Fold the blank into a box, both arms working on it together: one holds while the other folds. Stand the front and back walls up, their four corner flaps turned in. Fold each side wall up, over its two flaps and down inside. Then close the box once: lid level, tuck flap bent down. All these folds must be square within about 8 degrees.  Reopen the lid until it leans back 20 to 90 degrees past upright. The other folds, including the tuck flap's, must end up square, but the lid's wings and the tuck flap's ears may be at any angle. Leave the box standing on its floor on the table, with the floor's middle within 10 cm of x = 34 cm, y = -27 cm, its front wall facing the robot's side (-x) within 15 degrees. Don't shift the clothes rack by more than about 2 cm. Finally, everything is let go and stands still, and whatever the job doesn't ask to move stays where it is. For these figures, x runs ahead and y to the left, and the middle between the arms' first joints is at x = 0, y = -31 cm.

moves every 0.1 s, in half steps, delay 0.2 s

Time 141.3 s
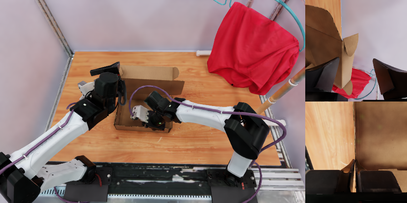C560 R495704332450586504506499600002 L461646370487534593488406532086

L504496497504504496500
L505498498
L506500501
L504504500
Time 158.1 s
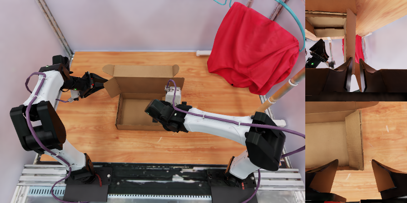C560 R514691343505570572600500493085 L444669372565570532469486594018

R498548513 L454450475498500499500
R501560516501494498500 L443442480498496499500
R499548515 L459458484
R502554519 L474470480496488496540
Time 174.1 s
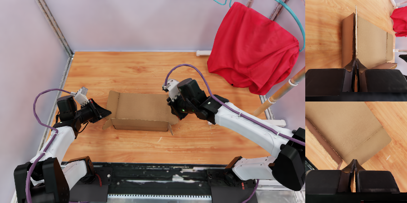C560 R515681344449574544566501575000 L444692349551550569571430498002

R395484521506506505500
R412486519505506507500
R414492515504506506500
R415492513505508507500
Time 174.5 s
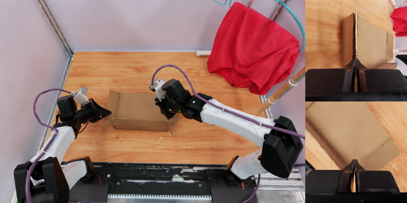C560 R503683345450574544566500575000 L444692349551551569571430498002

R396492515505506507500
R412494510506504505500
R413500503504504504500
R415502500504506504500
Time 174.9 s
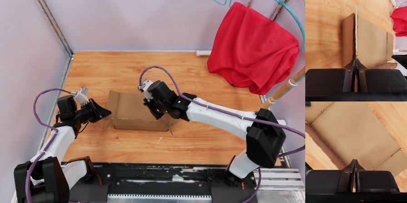C560 R494684345450574545567500574000 L444692349551551569571430498002

R400506494504506504500
R416504494504504504500
R430500474504506506500
R440490459504506506500
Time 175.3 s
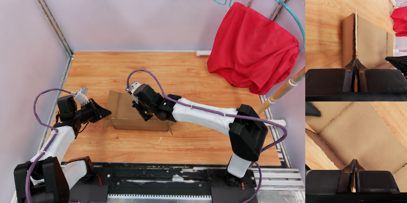C560 R481687344450574545567500574000 L444692349551551569571430498002

R446484446506506510500
R450486435506506510500
R467504436508510511500
R483520440510514512500
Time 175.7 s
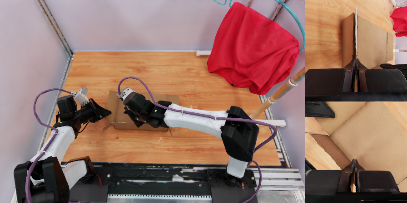C560 R474688339450573545567500574000 L444692349551551569572430498002

R495540448512516513500
R497538458512516515500
R489528481514516521500
R485522499517518524500
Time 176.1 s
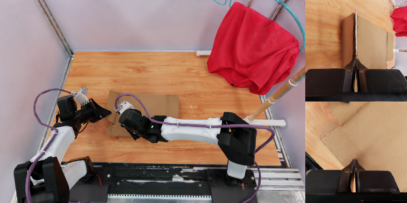C560 R472696326450572548568499573000 L444692349551551569572430498002

R484520519518518522500
R486522529517518520500
R486518524512514515500
R491524527511512510500
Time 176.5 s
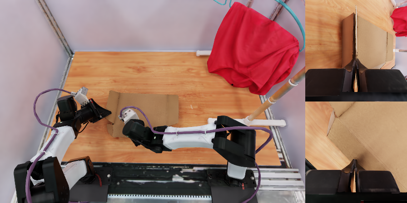C560 R472702325448566555572499569000 L444692349551551569572430498002

R498524526508510506500
R502524528509510504500
R504524524505508503500
R504520527506508501500
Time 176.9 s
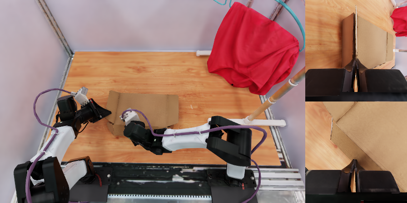C560 R471704327446561559574501567000 L444692349551551569572430498002

R504516527505506498500
R505514525504506497500
R505514525504504497500
R504512522504504497500
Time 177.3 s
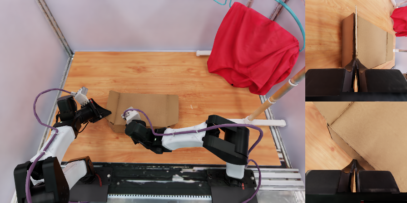C560 R471706330447559560576502565000 L444692349551551569572430498002

R503512517
R502512510
R501510507
R501512507
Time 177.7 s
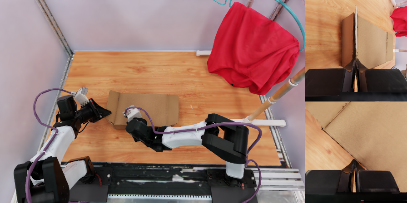C560 R471706332447559562577502564000 L444692349551551569572430498002

R501512507
R501510507
R501510507
R502506505
R502500505
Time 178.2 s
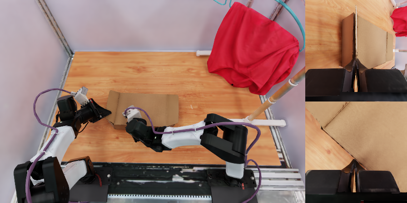C560 R471707333447559562577502564000 L444692349551551569572430498002

R502498505
R502498505
R502498505
R500498504
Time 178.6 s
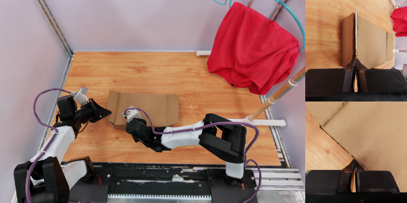C560 R471708333448559561576501565000 L444692349551551569571430498002

R500498504
R500498504
R500498504
R501498503
R501498503
R516488468484508496500
R530480432466514492500
R538444438455518495500
R532402449449516503500
R528376485449516512500
R530380511445516515500
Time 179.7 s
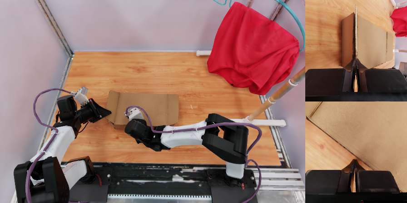C560 R476708330457568559581501558000 L444692349551551569571430498002

R546416537441516511500
R553446538436514506500
R550464534435510505500
R542474532434508507500
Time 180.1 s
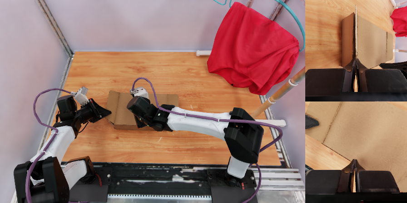C560 R480690340459574553588516545000 L444692349551551569571430498002

R537494534434508507500
R537510532432508506500
R535516533431508508500
R530514533432508511500
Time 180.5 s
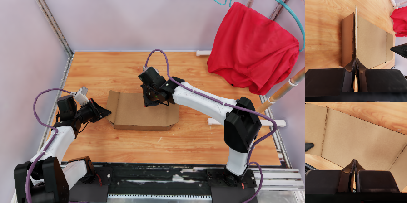C560 R488684356462583542592527529000 L444692349551551569571430498002

R525518535435510514500
R521522533435512514500
R512538529439512514500
R504552527443512516500
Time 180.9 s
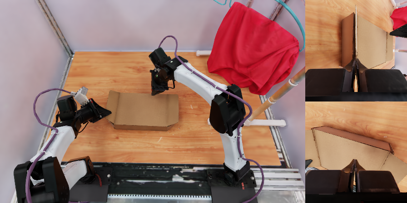C560 R496688373465590526594533512000 L444692349551551569571430498002

R495536493453506514500
R487512464462502512500
R479484444471498512500
R471462447481496515500
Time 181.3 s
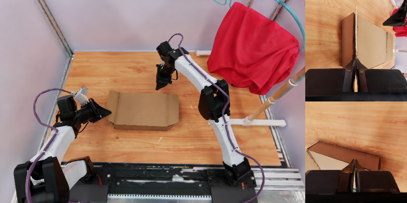C560 R501699385465593514593536498000 L444692349551551569571430498002

R467460454486496515500
R468462457486496515500
R470462462488496514500
R474464471492496512500
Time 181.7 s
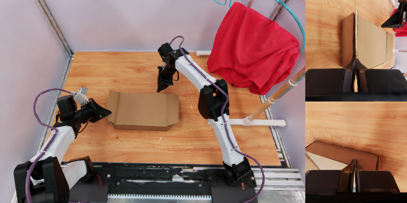C560 R502700383465593509593535495000 L444692349551551569571430498002

R484468483497498510500
R488474487498498508500
R495482493
R502496501
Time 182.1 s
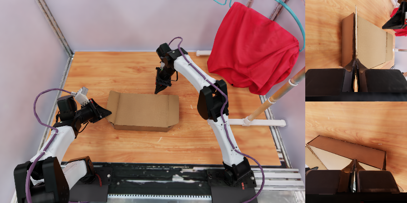C560 R498697379461592504592539494000 L445692349552551569571430498002

R508508506
R508516506
R508516506
R508516506
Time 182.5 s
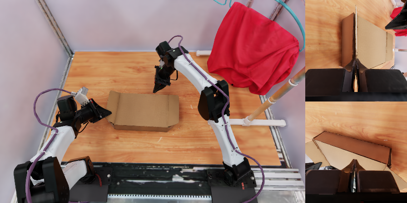C560 R497694378458591504591542495000 L445692349552551569571430498002

R508516506
R507516504
R505514503
R504514502
R502512501
R502512501
R502512501
R500510500
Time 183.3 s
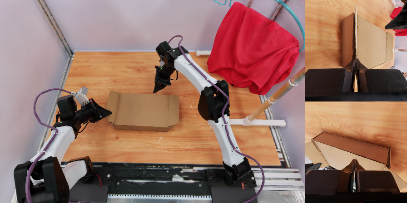C560 R497694378459591504591541495000 L445692349552551569571430498002

R500510500
R499508502
R499508502
R499506502
hold
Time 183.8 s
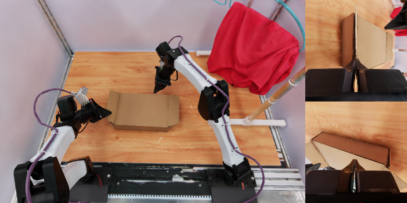C560 R497695378459591504591541495000 L445692349552551569571430498002

hold
hold
hold
hold
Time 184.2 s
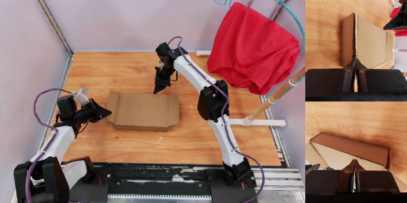C560 R497696378460591503591540495000 L445692349552551569571430498002

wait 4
R499510497
R497522492
R498530490
R498524490
R502526492
R503534490
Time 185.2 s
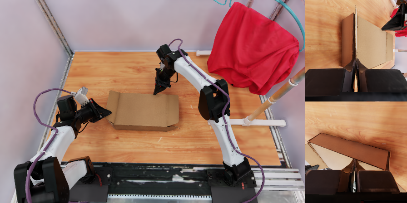C560 R497698378458591503590542494000 L444692349552551569571430498002

R502532492 L502504496498500499499
R502532492498500495500 L502506492496500498499
R503532490497500492500 L502492496483500494499
R503532490497500492500 L501480498469500491499
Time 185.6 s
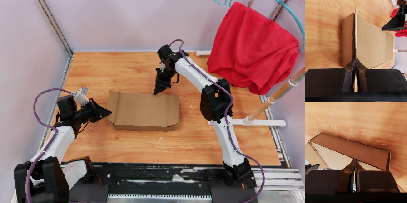C560 R497698378456590505590544495000 L444692349552551569571430498002

R503530490497500492500 L501468503457500487499
R503530490497500492500 L501466503454498486499
R503532486496500491500 L504472497459498488499
R502532483494500490500 L504476493467498490499
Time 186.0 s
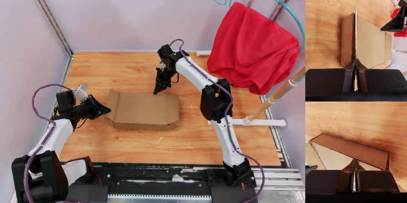C560 R497698379456589506589545495000 L444690351553555565570428504002

R503532481494498490500 L504480493473498491499
R503532481494498490500 L503482495475498492499
R502532483494500490500 L504482497475498492499
R504532484494500490500 L504480497475498492499
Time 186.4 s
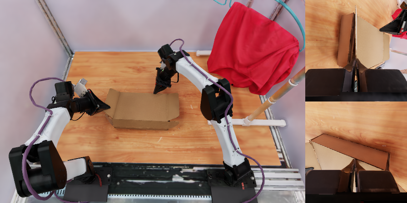C560 R497698379455589506589545495000 L444686353555562556567427516002

R504532484494500490500 L504482497479498494499
R503532481494498490500 L503486495483498494499
R503532481494498490500 L503490490487500494499
R503532481494498490500 L503492490491500496499
